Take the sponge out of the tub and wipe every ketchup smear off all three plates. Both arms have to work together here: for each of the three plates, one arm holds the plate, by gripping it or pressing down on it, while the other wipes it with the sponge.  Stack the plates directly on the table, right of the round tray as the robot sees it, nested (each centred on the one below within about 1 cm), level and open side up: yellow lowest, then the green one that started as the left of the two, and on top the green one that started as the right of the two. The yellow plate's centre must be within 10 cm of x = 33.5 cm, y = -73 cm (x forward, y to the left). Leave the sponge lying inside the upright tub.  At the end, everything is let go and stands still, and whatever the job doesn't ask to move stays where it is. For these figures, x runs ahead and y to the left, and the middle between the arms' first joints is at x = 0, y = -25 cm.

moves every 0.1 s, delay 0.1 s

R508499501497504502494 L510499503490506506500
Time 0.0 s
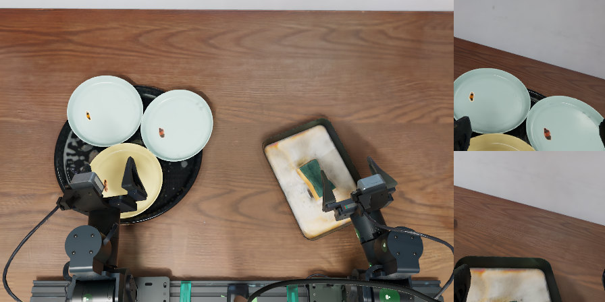C571 R563688304478509597595482524092 L447683304500510599598479502091

R516498503494509504494 L519497506481512512500
R528505502486516509488 L538500508472526523500
R537506501482522514491 L552499508470539530500
R545504499482527516485 L562500511472547531500
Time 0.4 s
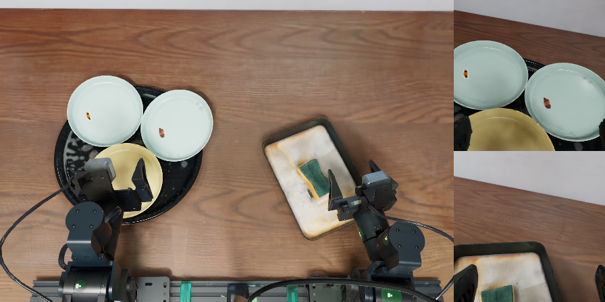C571 R570694304489524596599491513078 L456690306514546588599494488091

R547501497483529516489 L565496513477550528500
R548499494485531515483 L565491515483552524500
R548497492486532514488 L564489516486553521500
R547497489487532514483 L565489516489554517500
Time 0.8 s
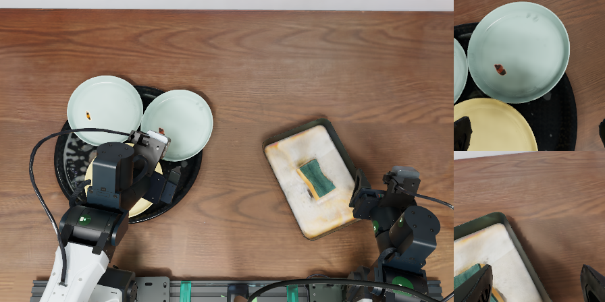C571 R584699300513547587598507482056 L475694309533579552580506440091

R546496487488532513488 L567490514492555513500
R541494486490529511485 L570490511494556508500
R538492487492527509491 L571492508495556505500
R530492490495522507490 L573494504497556501500
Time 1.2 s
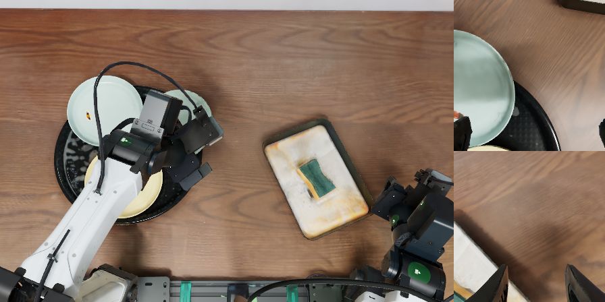C571 R597701295531564570586513450036 L495695311540591515536500407091

R524494492496517505494 L573496500497555497500
R515493495499511503500 L574498494498554494495
R509491499500506501500 L575499491498553491495
R505489502502503499500 L576501487499550489500
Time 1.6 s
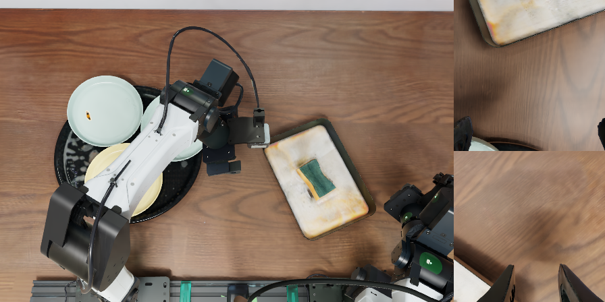C571 R601702292536569563578515439031 L516697310538591485483491402087

R505488503502502499500 L577502486499548486500
R504489502502502499500 L576504484500544485500
R504489502502502499500 L575506483500541483500
R503492502 L565517493500532484500
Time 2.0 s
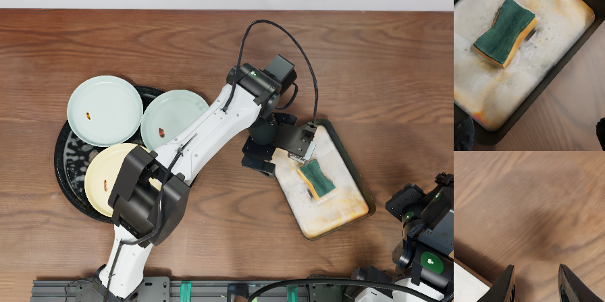C571 R602701292537568563577515438031 L539700306535587466441492420087

R502496501 L555527503500525486500
R501498500 L533530505498515491500
L517526502497508495500
L510511498498504496500
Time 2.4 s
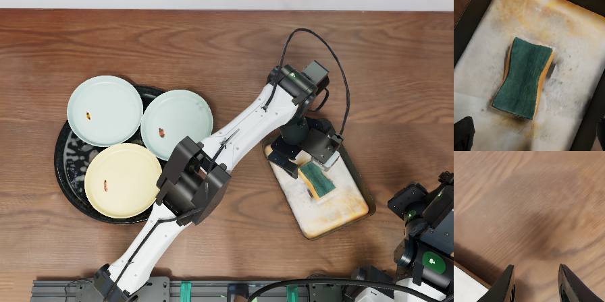C571 R603699293538568563576515437031 L550711307533585458426495432087

L510499498499503495500
L509496497499502495500
L509497497498502495500
L508498496498502496500
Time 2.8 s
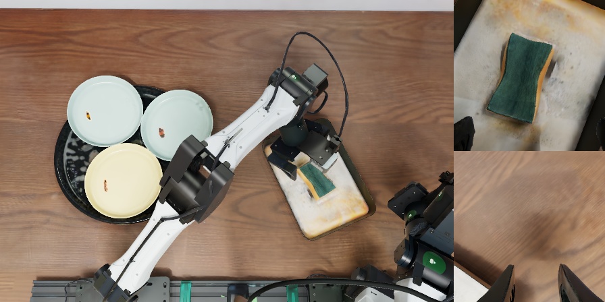C571 R603699293538568563576515437031 L550712307533585458426496433087

L508498497498502496500
L507499497499502497500
L504500497
L502501497
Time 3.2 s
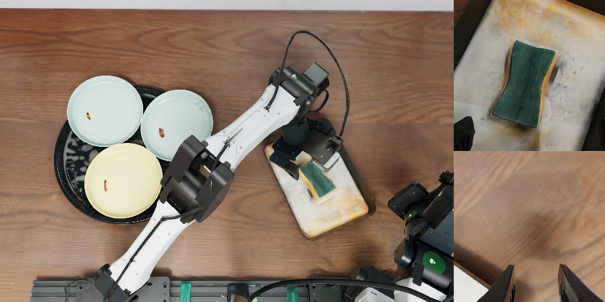C571 R603699293538568563576515437031 L552711307535583457425498434087

L501501498
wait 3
L507506498500501499500
L515512495501502499500
L520520493502504498500
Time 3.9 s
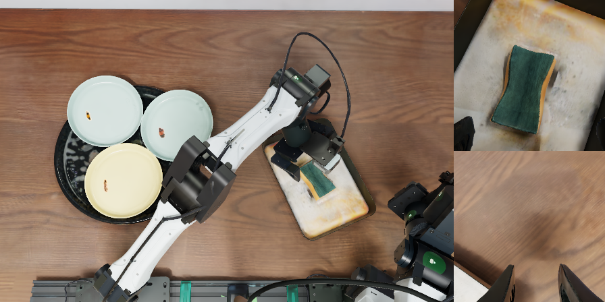C571 R603699293538568563576515437030 L554713306535583456424499435087

L521525492501505499500
L516524495501504499500
L512524499
L504522499500501500500
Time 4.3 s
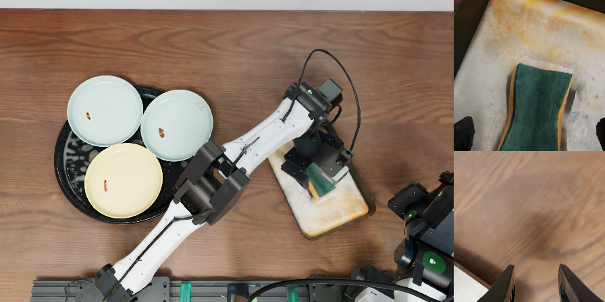C571 R603699293538568563576515437030 L560722303534583455420500439087

L497522497498500503500
L495517496497500503500
L495514496498500503500
L495510496
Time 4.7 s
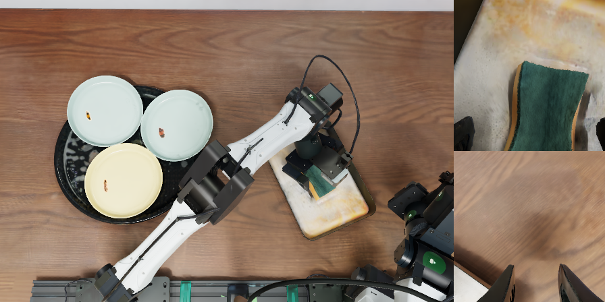C571 R603699293538568563576515437030 L561725303534583455420499440087

L496507497
L496506497
L496505497
L497504498
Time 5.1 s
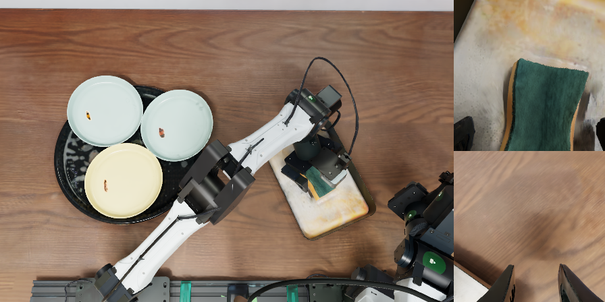C571 R603699293538568563576515437030 L560727303533583454420498440087

L498501499
L500498501
L500497501
L500498501
L500498501
L500498501
L500498500
L500498501
L500497501
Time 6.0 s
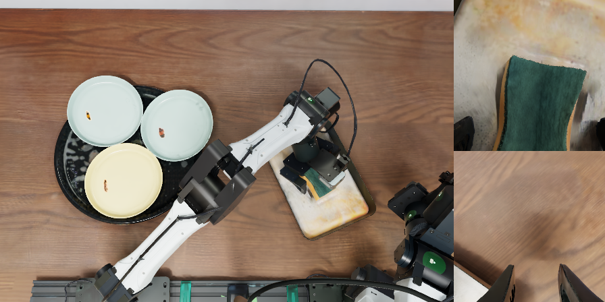C571 R603699293538568563576515437030 L559728302532583453420497440087

L500497501
L501497501
L500497501500500500460
L500497501500500500460
L501497501501500499460
